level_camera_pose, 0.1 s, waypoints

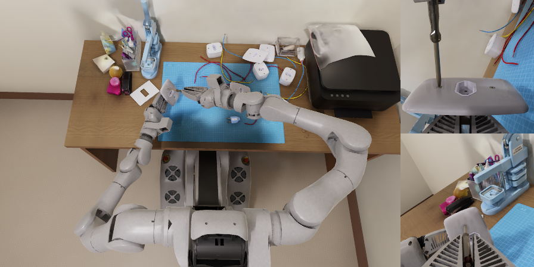R -45 1059 577, -77 48 43, 61 32 73, 12. L -144 1157 624, 28 6 96, 43 89 -18, 12. Camera 1252, 2 94 34, 100 -2 0
R489765394423548543561532573012 L464789406528506596543589482012

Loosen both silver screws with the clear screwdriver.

R489765394423547543559526576000 L464790406529506595543588481000
